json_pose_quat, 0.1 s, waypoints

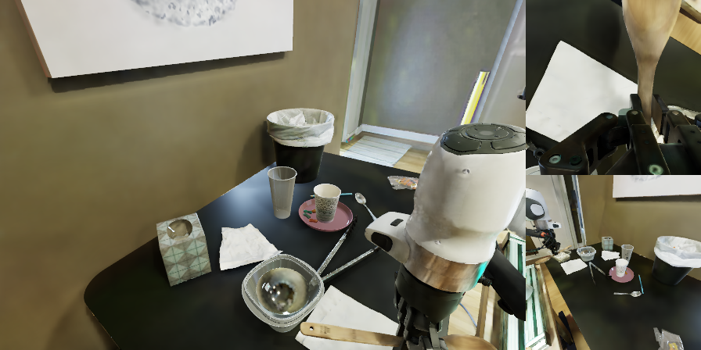R 217 251 135, 0 -1 -100, -54 84 0, 16. Camera 224 569 568, 59 -65 -47, -75 -66 -4
{"arm": {"position": [0.217, 0.251, 0.135], "rotation": [0.002, 0.280, -0.960, 0.003], "gripper": 0.016}}

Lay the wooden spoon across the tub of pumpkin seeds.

{"arm": {"position": [0.208, 0.322, 0.145], "rotation": [0.002, 0.162, -0.987, 0.002], "gripper": 0.000}}
